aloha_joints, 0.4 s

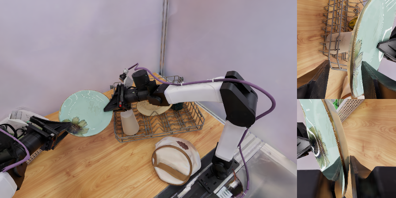R joints 24 96 67 10 -25 57, 407 -17 228, 61 74 -30, 16 -48 -86, 7. L joints -3 87 58 6 41 -47, 404 151 227, 66 -70 -29, -16 -50 85, 43. Camera -47 89 684, 60 -41 -68, -57 -82 0
[-0.053, 1.515, 1.018, 0.112, 0.720, -0.828, 0.51, 0.420, 1.672, 1.174, 0.171, -0.442, 0.990, 0.09]

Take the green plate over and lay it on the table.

[-0.085, 1.535, 1.026, 0.156, 0.666, -0.843, 0.33, 0.420, 1.672, 1.174, 0.171, -0.442, 0.990, 0.00]
